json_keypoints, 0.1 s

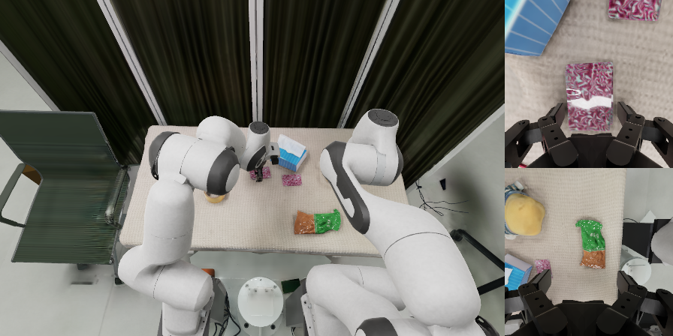R 328 -257 306, -2 2 -100, -100 3 2, 85. L 517 23 14, 0 0 -100, -98 -19 0, 69. Camera -119 20 1151, 50 2 -86, 5 -100 1
{"right": {"points": [330.0, -260.0, 425.9, 380.1, -258.8, 304.9, 275.2, -256.1, 307.0]}, "left": {"points": [517.6, 22.7, 133.6, 473.3, 14.8, 13.7, 561.2, 31.4, 13.5]}}

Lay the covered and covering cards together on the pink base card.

{"left": {"points": [519.3, 22.5, 136.9, 495.4, 18.4, 17.0, 542.4, 27.3, 16.9]}}
